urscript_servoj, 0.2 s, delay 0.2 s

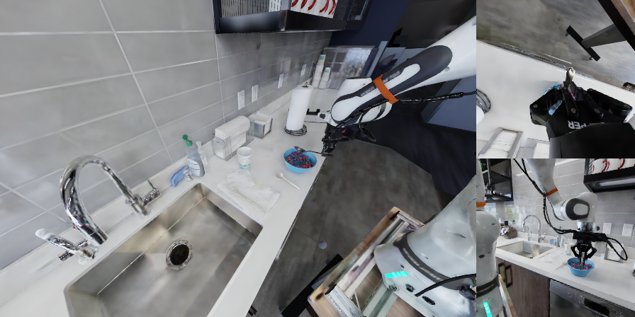R joints 11 -5 -31 -145 -3 141 -56, 428 -151 123, -1 0 -100, -62 78 0, 15. Camera 158 511 596, 66 -38 -65, -52 -85 -3
servoj([0.1958, -0.0807, -0.5374, -2.5260, -0.0496, 2.4666, -0.9836])
rq_move(211)

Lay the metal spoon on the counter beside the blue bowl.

servoj([0.1227, 0.2616, -0.5409, -2.1855, 0.2302, 2.4166, -1.1684])
rq_move(254)
